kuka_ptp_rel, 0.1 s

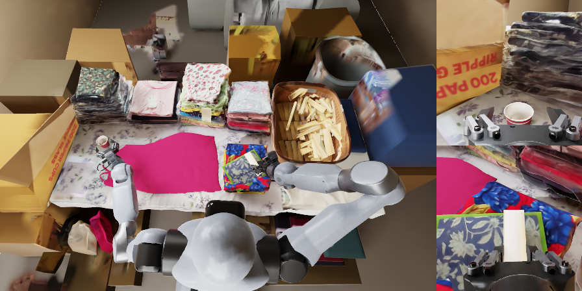R joints -107 -47 46 122 118 -2 11, 478 -164 168, 53 31 -79, 52 -85 2, 35. L joints 54 -61 -45 -78 -33 19 -25, 588 673 114, 72 62 -30, 65 -76 0, 84. Camera -94 18 1323, 50 1 -86, 4 -100 2

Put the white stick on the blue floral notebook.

R: PTP_REL {A1 -0.71, A2 -0.06, A3 -0.02, A4 -0.22, A5 -0.25, A6 0.57, A7 0.04}
R: GRIP(22.5)
L: GRIP(83.8)
